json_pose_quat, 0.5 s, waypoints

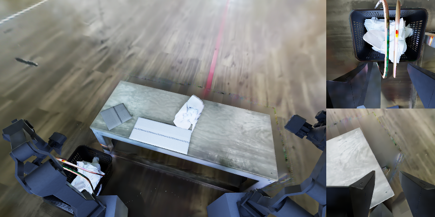R 203 -513 257, 39 -39 -83, -71 -71 0, 35. L 204 525 70, -3 -3 -100, 92 -38 -2, 60. Camera -101 67 822, 62 -4 -78, -3 -100 3
{"right": {"position": [0.203, -0.513, 0.257], "rotation": [0.110, 0.884, -0.366, 0.267], "gripper": 0.035}, "left": {"position": [0.204, 0.525, 0.070], "rotation": [0.003, 0.832, 0.555, -0.020], "gripper": 0.060}}

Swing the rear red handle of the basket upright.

{"done": true}
